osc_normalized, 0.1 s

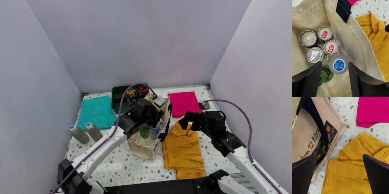R 300 -197 231, 83 28 -48, 14 -94 -32, 85. L 325 -20 257, 54 -61 -57, -75 -67 0, 49. Camera -42 51 901, 62 -4 -78, -9 -100 -2

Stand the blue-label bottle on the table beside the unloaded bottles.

[0.000, 0.000, 0.000, 0.000, 0.000, 0.000, -1.00, 0.000, 0.000, 0.000, 0.007, 0.000, 0.000, -0.17]
